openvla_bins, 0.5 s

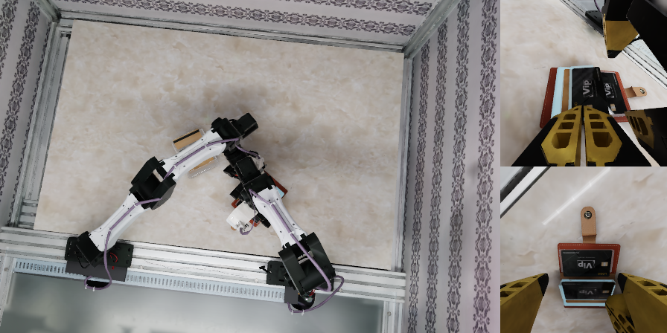R 10 120 1403, -10 29 95, -75 -65 12, 92. L 12 50 1432, 49 75 45, -69 65 -32, 0. Camera 1451, 0 -18 -98

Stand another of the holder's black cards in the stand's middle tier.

129 127 130 128 128 128 254 130 127 129 128 127 128 0
